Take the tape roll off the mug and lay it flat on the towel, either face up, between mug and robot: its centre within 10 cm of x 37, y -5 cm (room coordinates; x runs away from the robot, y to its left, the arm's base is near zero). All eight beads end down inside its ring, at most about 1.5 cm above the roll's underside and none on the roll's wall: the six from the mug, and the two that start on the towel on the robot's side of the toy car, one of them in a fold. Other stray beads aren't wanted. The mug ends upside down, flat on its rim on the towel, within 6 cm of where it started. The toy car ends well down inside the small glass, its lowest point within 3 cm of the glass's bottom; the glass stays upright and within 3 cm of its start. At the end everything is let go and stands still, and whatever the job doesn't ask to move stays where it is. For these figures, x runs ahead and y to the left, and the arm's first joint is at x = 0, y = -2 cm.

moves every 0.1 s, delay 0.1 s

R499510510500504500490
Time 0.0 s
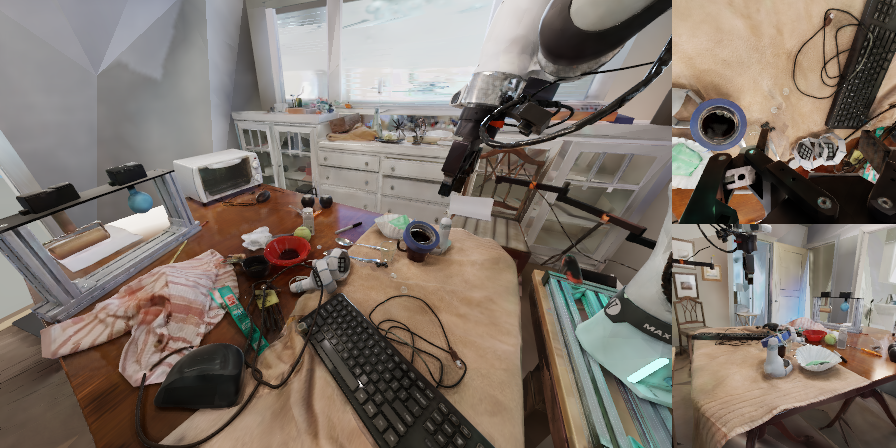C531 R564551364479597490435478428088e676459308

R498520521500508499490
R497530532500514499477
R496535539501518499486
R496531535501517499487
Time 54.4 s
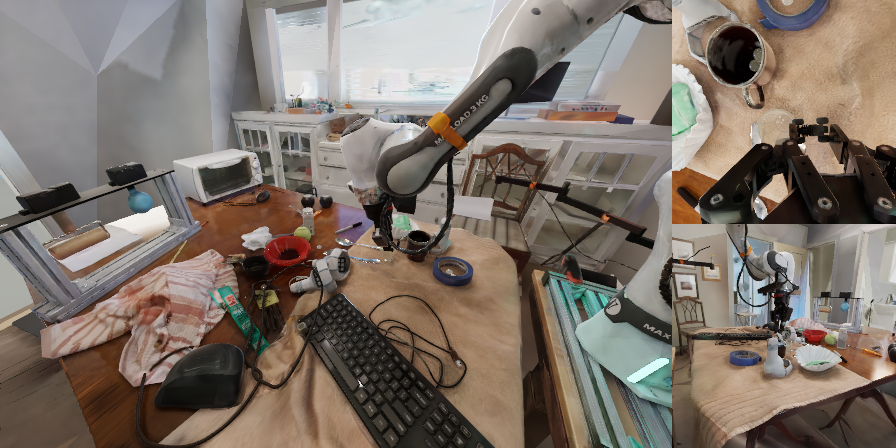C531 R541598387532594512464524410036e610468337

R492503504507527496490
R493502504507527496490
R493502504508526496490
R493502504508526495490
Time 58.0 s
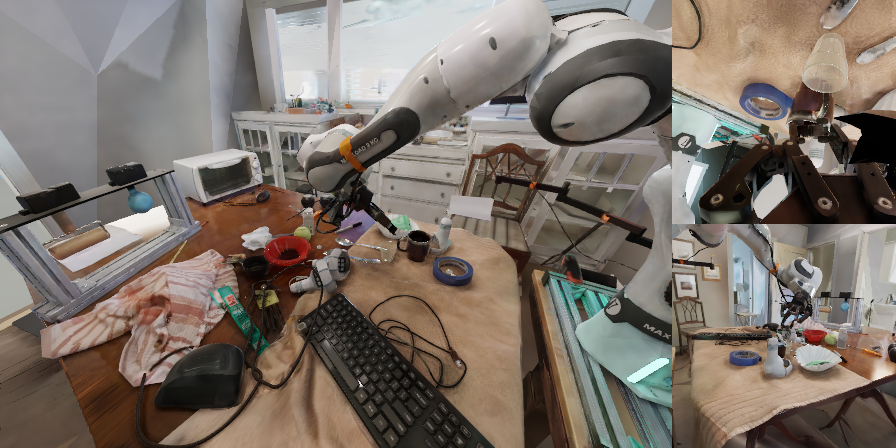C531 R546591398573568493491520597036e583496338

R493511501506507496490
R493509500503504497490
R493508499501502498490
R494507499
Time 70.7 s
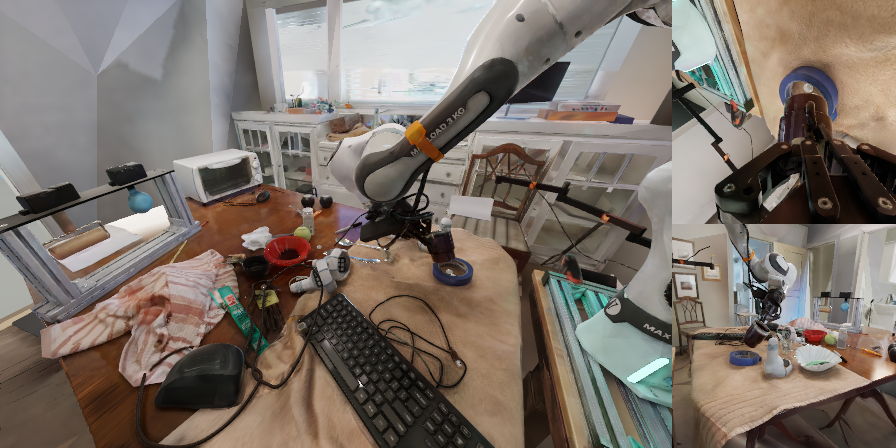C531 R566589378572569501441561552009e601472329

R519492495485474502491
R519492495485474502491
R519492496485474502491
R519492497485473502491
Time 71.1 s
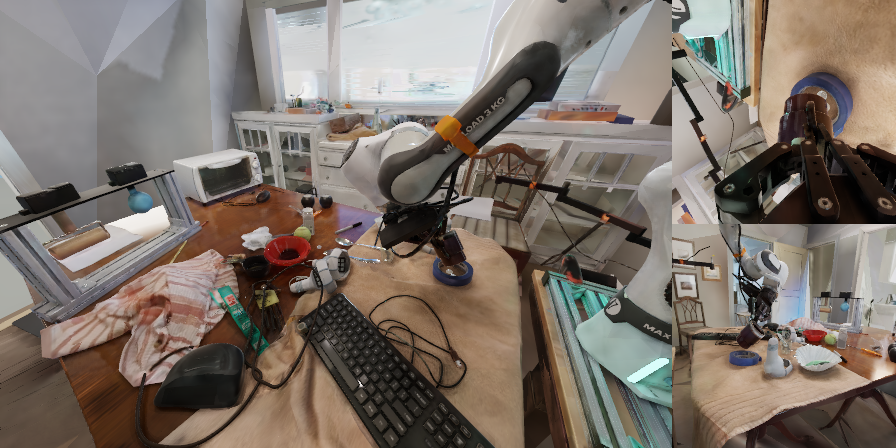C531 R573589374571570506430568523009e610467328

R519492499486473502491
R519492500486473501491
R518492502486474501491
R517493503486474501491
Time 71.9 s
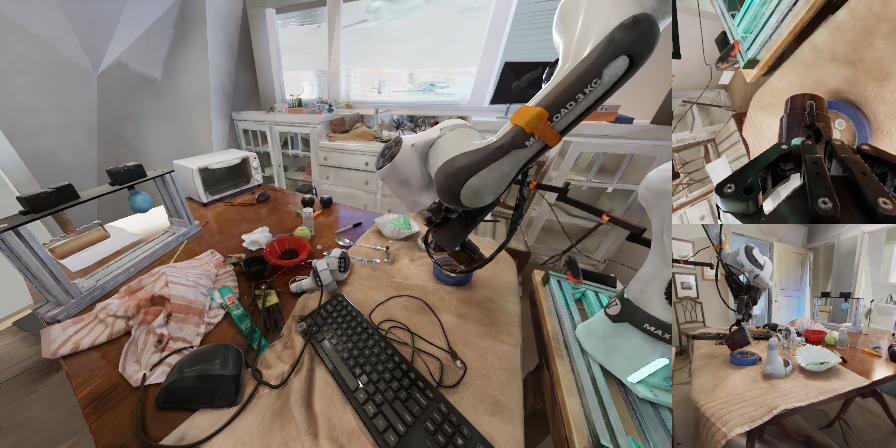C531 R587588370567573516434568467009e626459328

R513493510487474500491
R512493511487474500491
R511493513487474499491
R510493514487474499491
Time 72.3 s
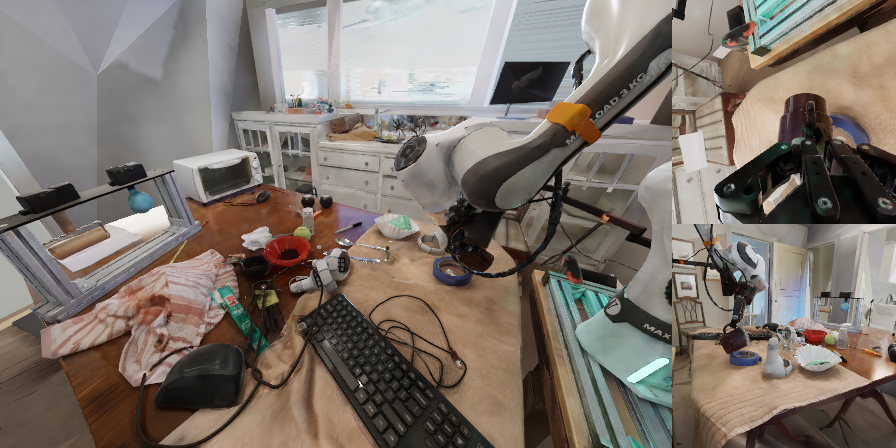C531 R593588369564574521447562443009e634457328

R509494517487474499491
R508494519487474499491
R506494520487474498491
R505494521487474498491
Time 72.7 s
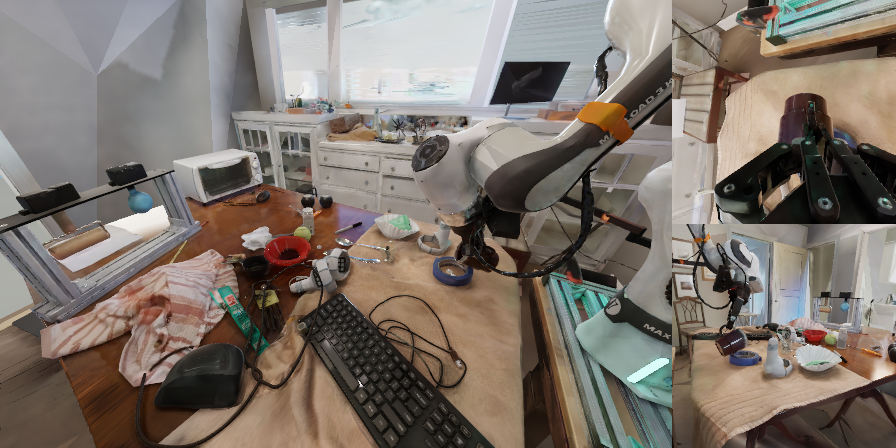C531 R597589370561575524463555425009e640456328

R503494522487475497491
R502494524488475497491
R500493525488475497491
R499493526488475497491
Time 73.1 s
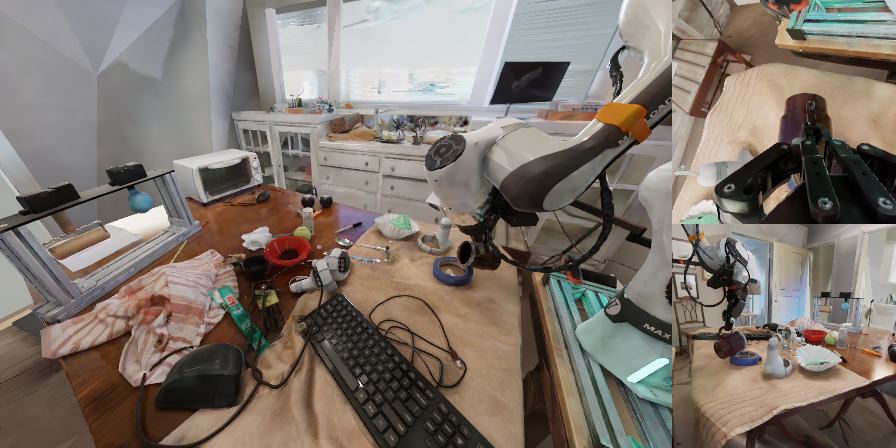C531 R601589372558576528488542410009e645455329

R497493526488475496491
R496493527488475496491
R494493528488475495491
R493493528488475495491
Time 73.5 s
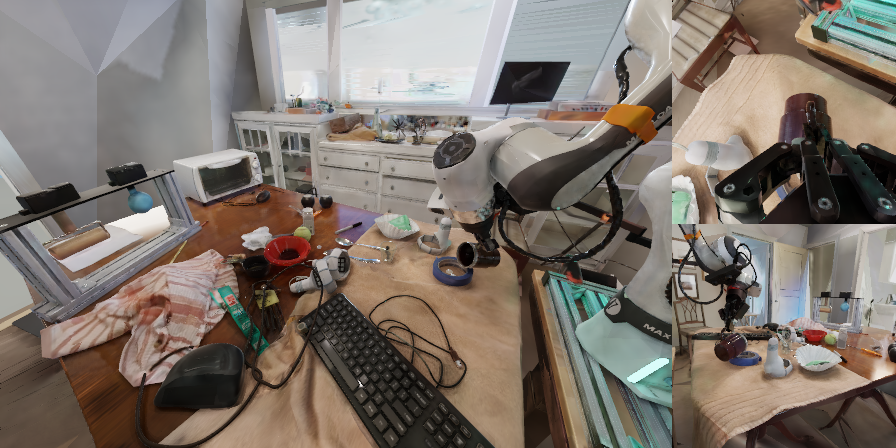C531 R602590375556577530509531405009e648455329

R492493528488475495491
R492493528488476495491
R492493525492482497491
R491492524493482496491
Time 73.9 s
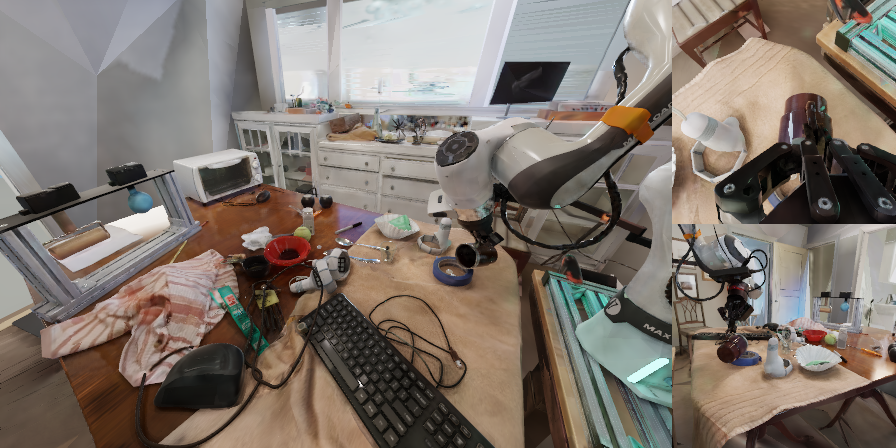C531 R602590379553578532535514407009e649455330

R490492524492481496491
R490492523494484496491
R490492524493484496491
R489492525492483495491
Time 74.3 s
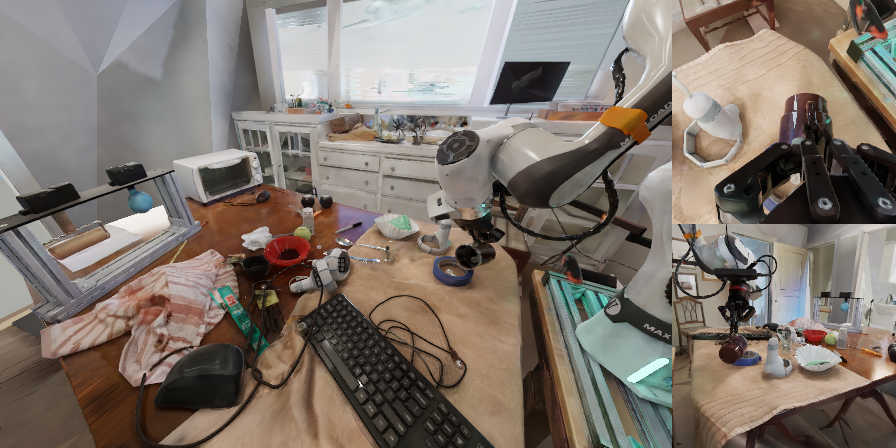C531 R602590380552579533550503413009e650455330

R489492524495487497491
R489491523498491498491
R489491522501495500491
R489491522502496500491
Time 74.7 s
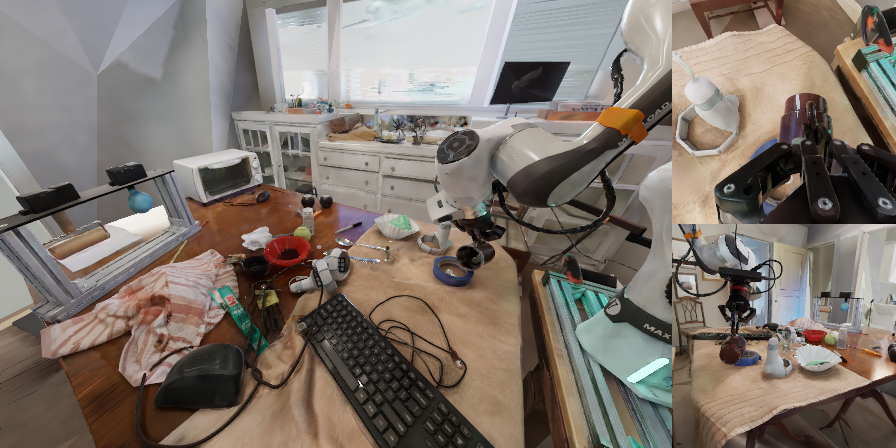C531 R602591381552579532558495419009e650455331

R489491522502497501491
R489491521502497501491
R490492519
R493494513
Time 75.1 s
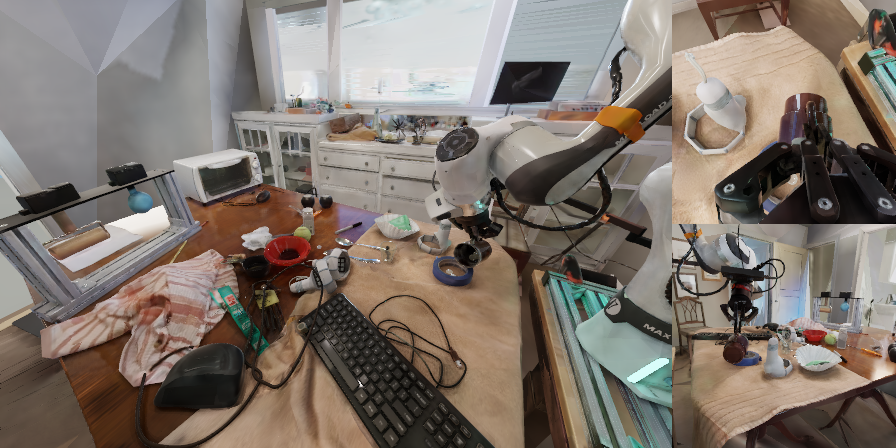C531 R600589384550579534561496421009e650455331

R496498507
R499500503
R500502500
R500502499
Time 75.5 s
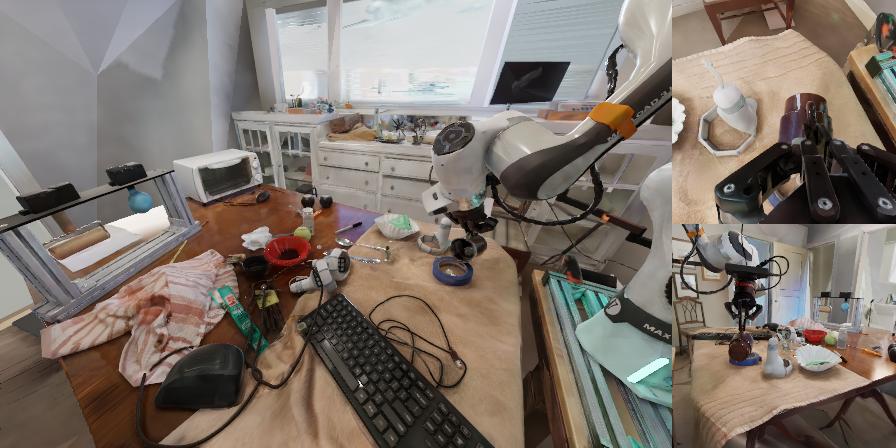C531 R599588387550579535561497421009e650455331

hold
hold
hold
hold
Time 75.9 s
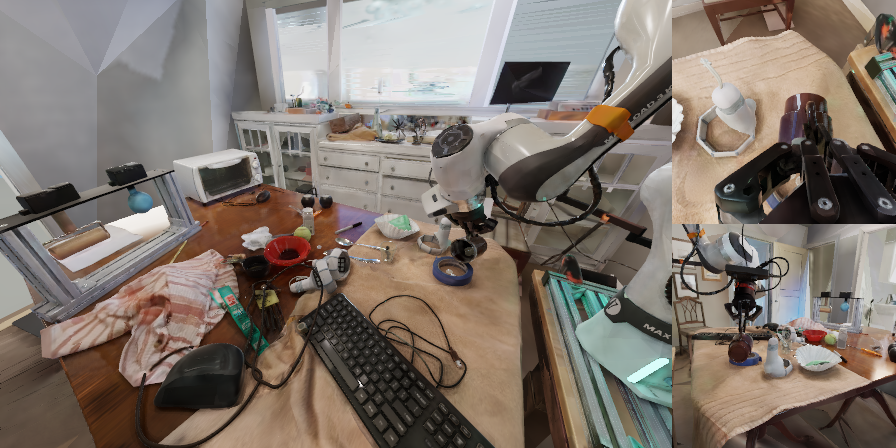C531 R599588387550579535561496421009e648456331

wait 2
R497500496502501497491
R495500494505501493491
R494500493507501490491
R493500492508502487491
R492501491509502486491
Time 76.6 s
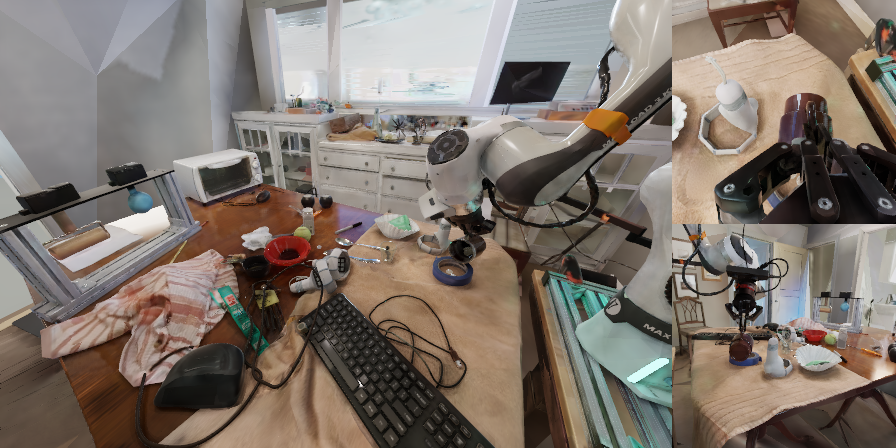C531 R597588386553576539562496422009e644456330

R492502492509503486491
R493502493509503487491
R495501494508503489491
R497500495507504490491
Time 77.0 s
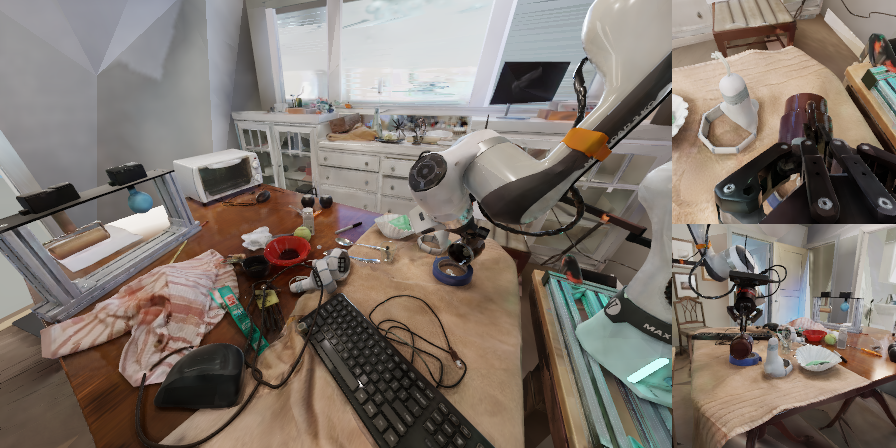C531 R594589384560566544563495422009e632457328

R498499495506504491491
R499498495506504492491
R499497494506503492491
R499497494506503492491
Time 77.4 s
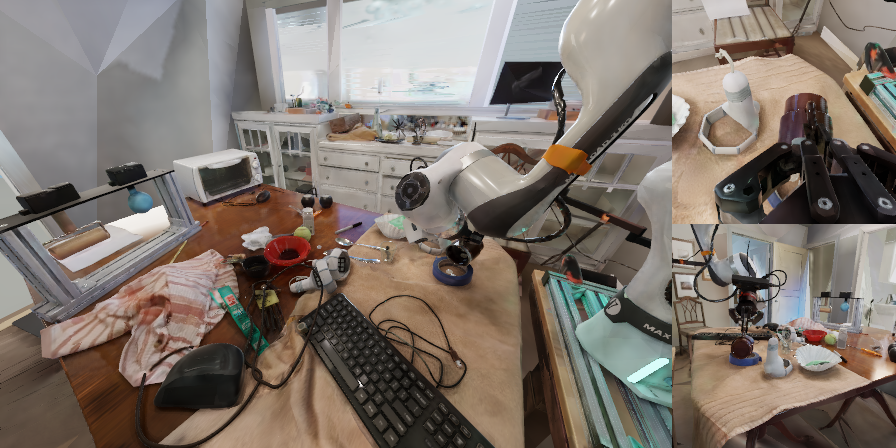C531 R592590384565560547562494422009e624460327

R499497493506503492491
R499497493506504492491
R499497493507504491491
R498496493507504491491
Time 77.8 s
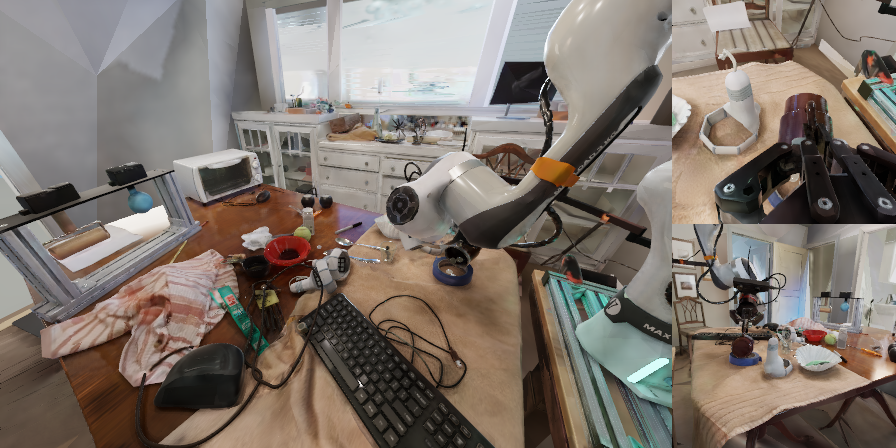C531 R591591383568554549562494422009e618462326

R498497493507503491491
R498497492507503492491
R499497492507503492491
R498497492508503491491
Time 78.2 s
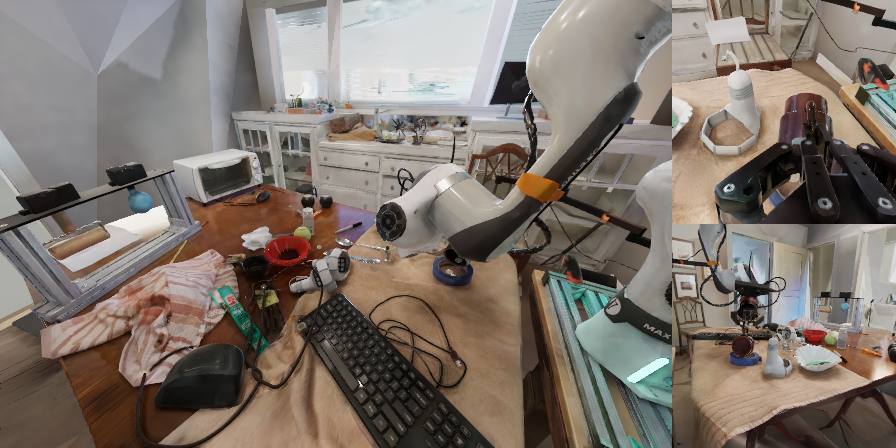C531 R589591381571547552561493421009e612465324

R497497491509503489491
R495497491509503488491
R495498490509503488491
R495498491510503488491
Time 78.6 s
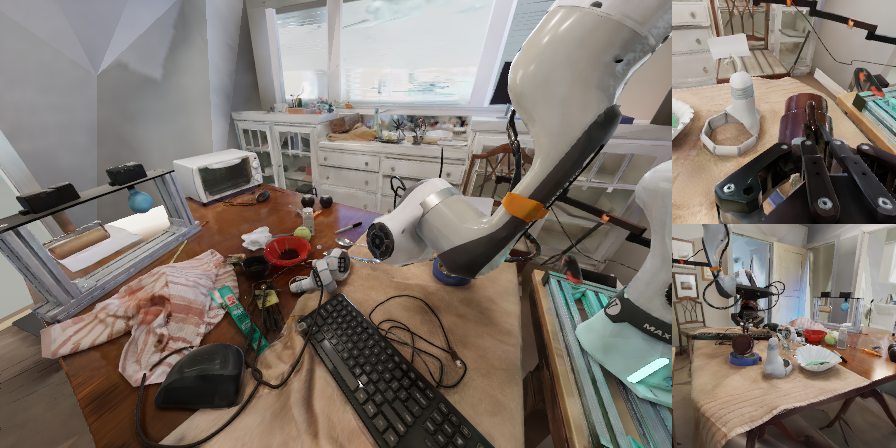C531 R587591380575538554561492421009e605469322

R496498491510504488491
R496498492510504488491
R496497492509503489491
R499496494508503492491
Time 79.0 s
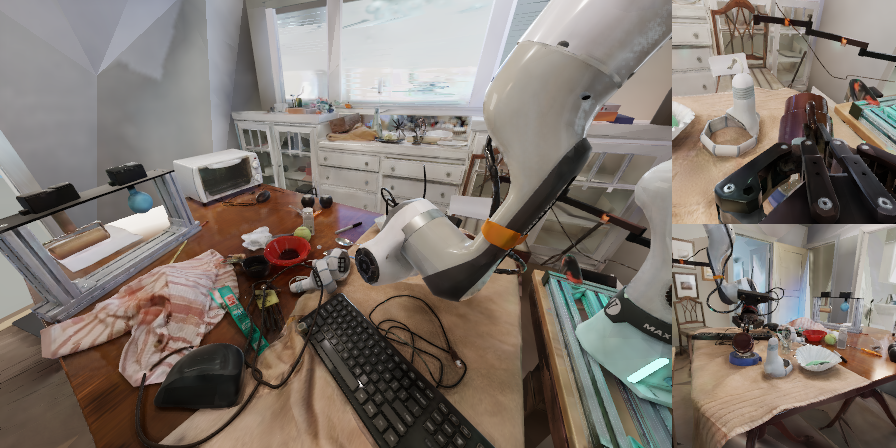C531 R585592378578528556560491421009e597475319

R501495494506503495491
R504493495505503497491
R505492495504503498491
R506491495504503498491
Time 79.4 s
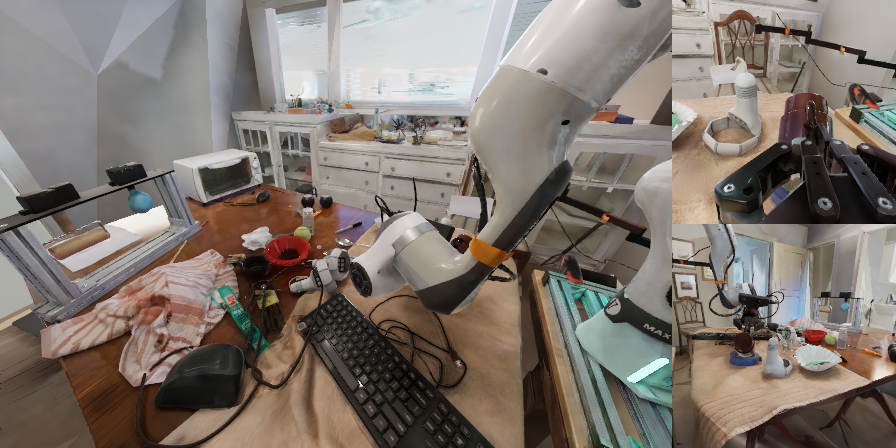C531 R583594378579522557560491421009e593480318

R506491495504503498491
R505493496503503499491
R503496497
R502498499
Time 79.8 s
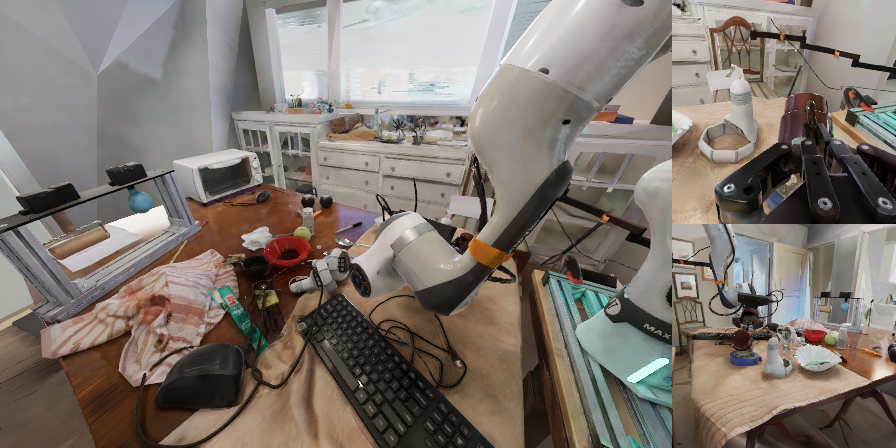C531 R584592377581520556558493419009e593480318

hold
hold
hold
hold
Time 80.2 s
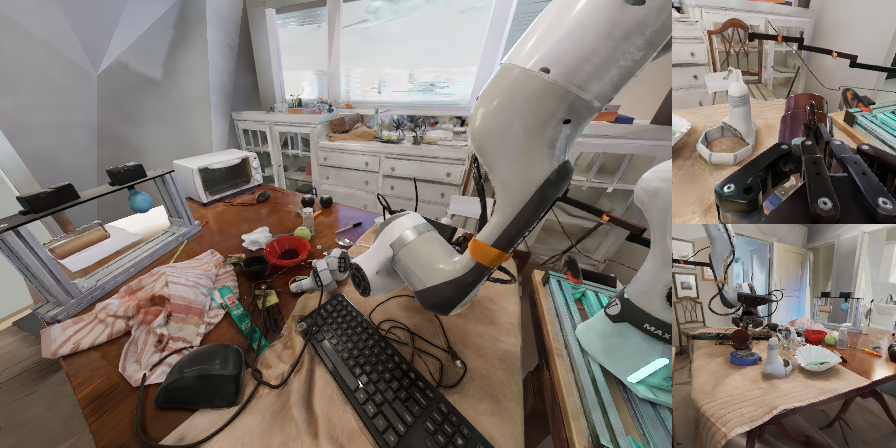C531 R585591377581519555557493418009e593480317

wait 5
R490497498499494500491
R479493495499488500491
R469490497499480500491
R462489500499473500491
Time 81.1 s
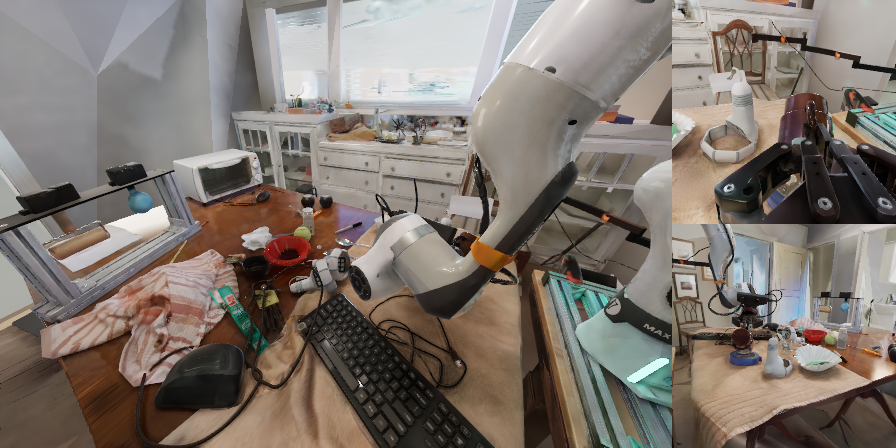C531 R582591376579519559561494421009e593480316

R462491506498470500491
R466494511496470501491
R473498518495470500491
R478501523495470500491
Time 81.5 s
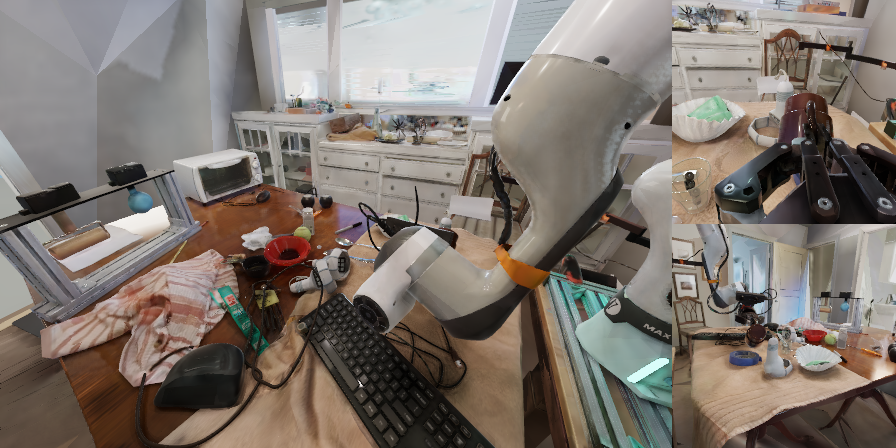C531 R570589377560517578580495440009e594478312

R484508530495471500491
R488514534495472500491
R498519534495481501491
R506523532496489501491
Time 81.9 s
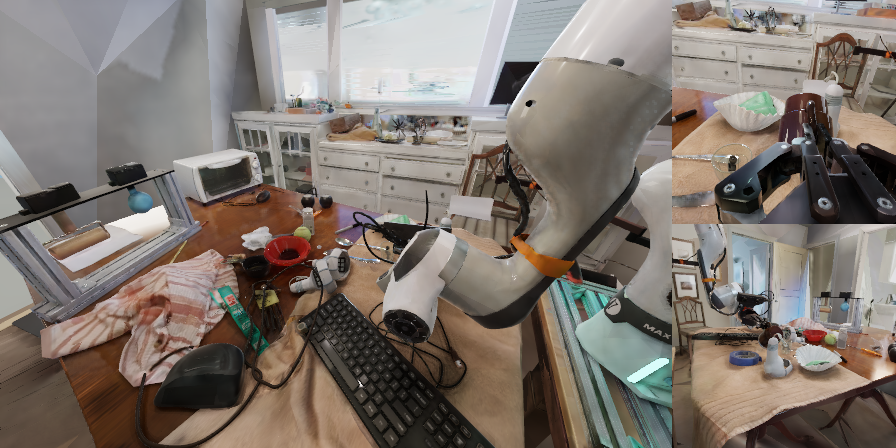C531 R563591384538517591592493462009e597476312

R508522521496495501491
R505521512497497501491
R500522501494497502491
R497523495491497504491
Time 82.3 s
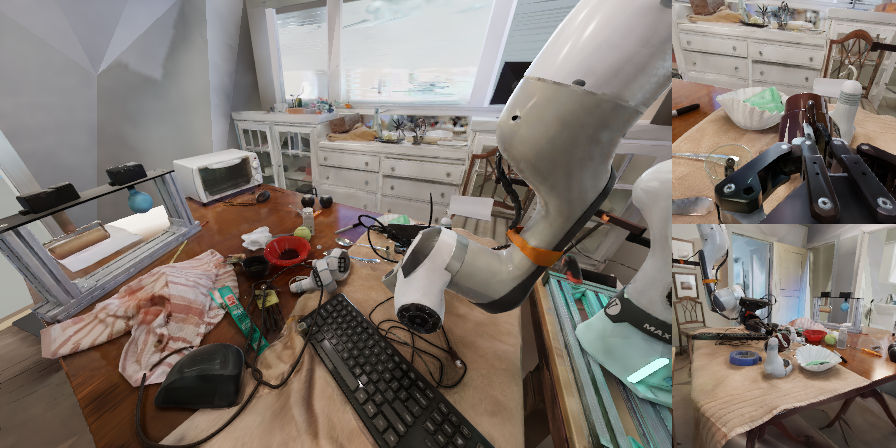C531 R565597392532519593595492469009e596477315

R495522492487498505491
R496520490484499506491
R497518487480500508491
R495522481475500509491
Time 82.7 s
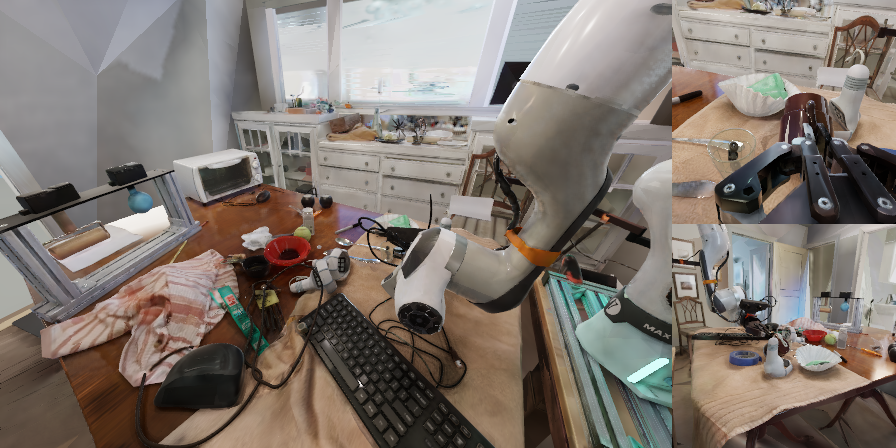C531 R563601391531525592595494470009e596477315

R496526477470499510491
R497528474468499510491
R501525478474499507491
R501526478476498507491
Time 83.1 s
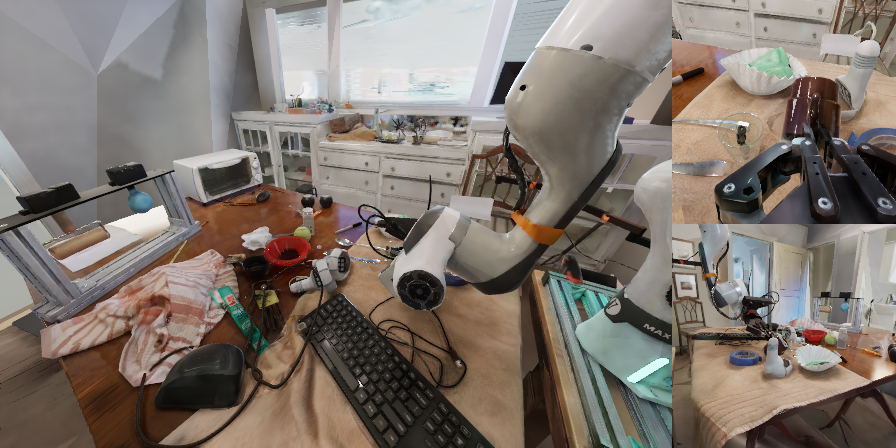C531 R561603389529544585595495470009e602472319

R500527478477498507491
R500529476477498507491
R500527479480498506491
R501526481481498505491
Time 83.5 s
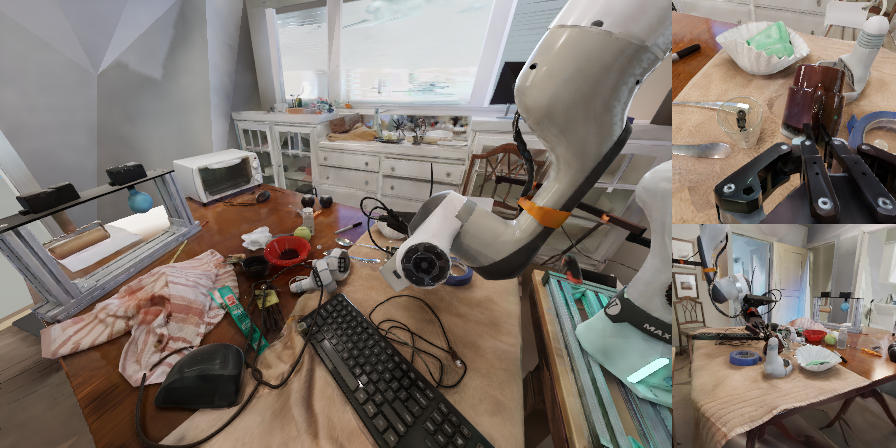C531 R561605387527555579595495470009e606468322

R501526483481498505491
R502526483481498505491
R503523486482498504491
R504519489485499503491
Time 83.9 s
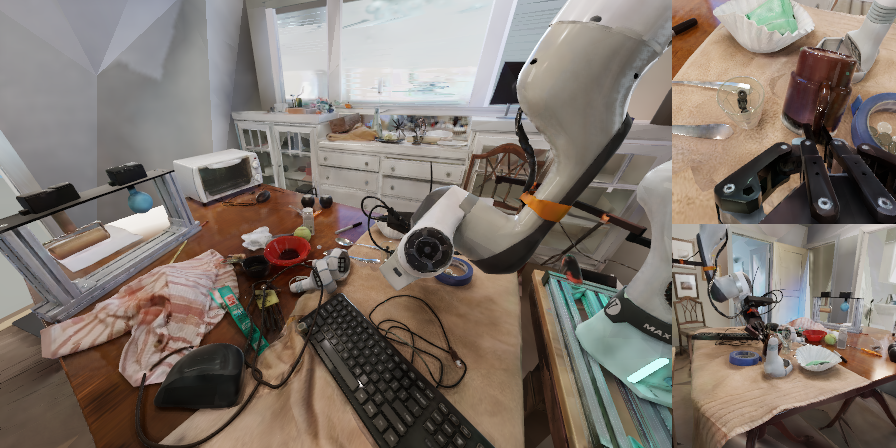C531 R559609383524566571596496472010e608467324

R505516491488499502491
R506514492490499502491
R506513492492498501491
R506513493492498501491
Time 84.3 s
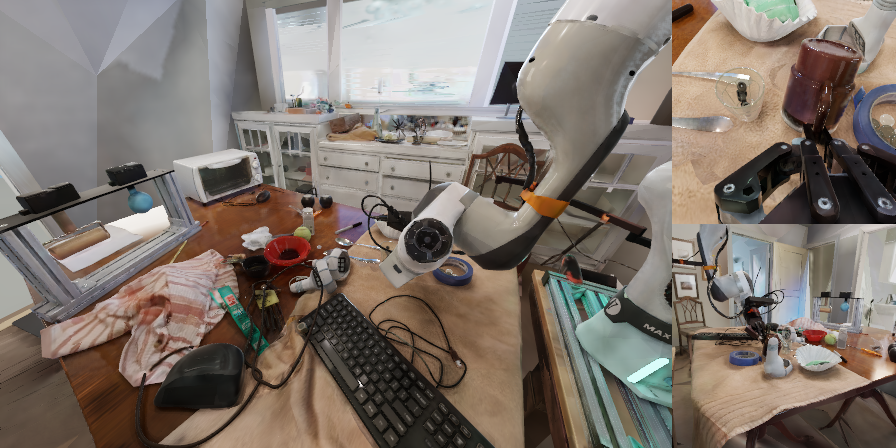C531 R559610383523569568596496471009e609467325

R506512493492498501491
R506512493493498501491
R506511494493498501491
R506511494493498501491
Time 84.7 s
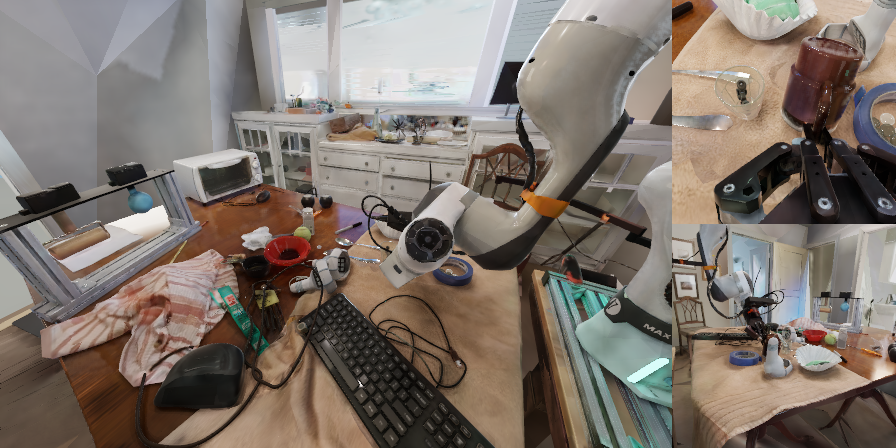C531 R559611382523570568596496472009e609467325

R506511494493498501491
R506510495494499501491
R506509496495499501491
R506508496495499500491
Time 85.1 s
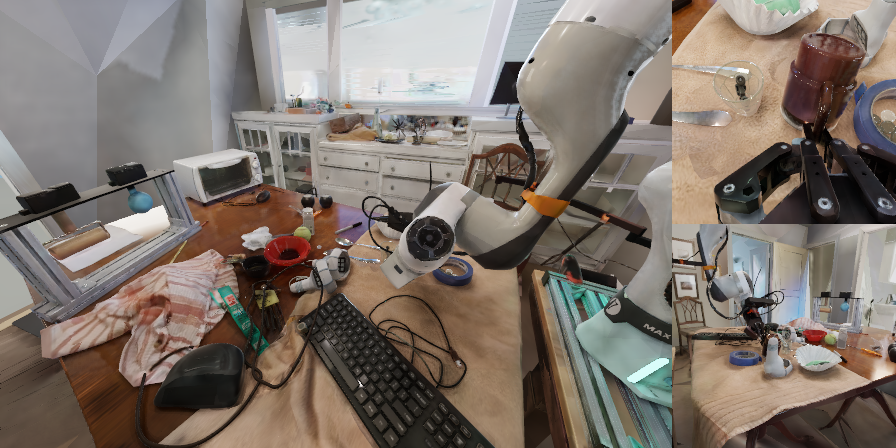C531 R559612382523571566596496472009e609467326

R506507497495499500491
R506507497495499500491
R506507497496499500491
R506507497496499500491
R506507497496499500491
R506507497496499500491
R506506498496499500491
